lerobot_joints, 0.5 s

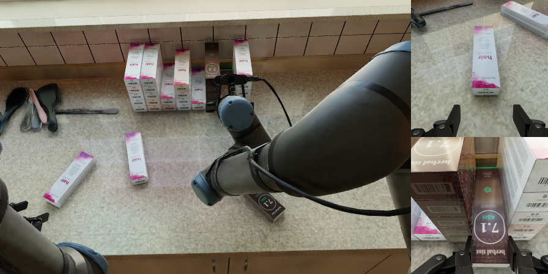R joints -50 -128 -111 6 64 31, 690 -52 48, 72 0 -69, -1 -100 0, 42. L joints -12 -89 -153 -42 48 110, 355 460 44, 63 -34 -70, -47 -88 0, 69. Camera -6 2 844, 59 2 -81, -1 -100 -3
{"right_j1.pos": -49.7, "right_j2.pos": -128.4, "right_j3.pos": -110.7, "right_j4.pos": 6.4, "right_j5.pos": 63.6, "right_j6.pos": 31.1, "right_grip.pos": 48, "left_j1.pos": -12.1, "left_j2.pos": -89.0, "left_j3.pos": -152.7, "left_j4.pos": -41.8, "left_j5.pos": 47.9, "left_j6.pos": 110.4, "left_grip.pos": 79}

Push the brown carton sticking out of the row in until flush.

{"right_j1.pos": -46.8, "right_j2.pos": -126.2, "right_j3.pos": -117.0, "right_j4.pos": 9.4, "right_j5.pos": 61.9, "right_j6.pos": 33.7, "right_grip.pos": 64, "left_j1.pos": -12.1, "left_j2.pos": -89.0, "left_j3.pos": -152.7, "left_j4.pos": -41.8, "left_j5.pos": 47.9, "left_j6.pos": 110.4, "left_grip.pos": 80}
